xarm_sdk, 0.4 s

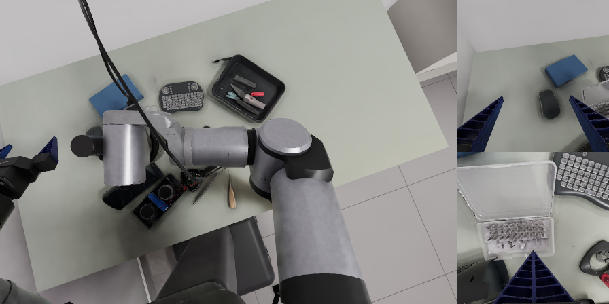R 370 -44 49, 24 2 -97, 10 -100 0, 1. L 435 211 195, 79 -14 -60, -16 -99 2, 103. Camera 214 -191 702, 11 -4 -99, -33 -94 0
right.set_servo_cartesian([370.4, -43.6, 49.3, 179.9, -14.1, 5.7])
right.set_gripper_position(7)
left.set_servo_cartesian([434.7, 210.8, 195.1, 178.2, -52.9, -8.0])
left.set_gripper_position(850)

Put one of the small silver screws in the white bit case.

right.set_servo_cartesian([376.4, -44.6, 29.0, 180.2, -13.9, 9.0])
right.set_gripper_position(0)
